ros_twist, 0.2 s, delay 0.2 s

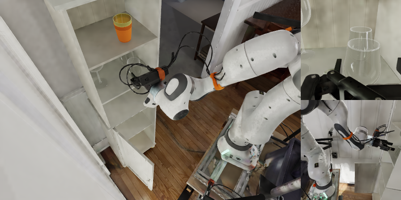R 555 115 723, 93 -34 -15, -34 -94 2, 87. Camera 99 598 1385, 37 -46 -81, -78 -63 0

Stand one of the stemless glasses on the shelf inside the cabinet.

twist: {linear: {x: 0.086, y: -0.031, z: 0.000}, angular: {x: -0.02, y: -0.01, z: 0.00}}
gripper: {position: 0.087}
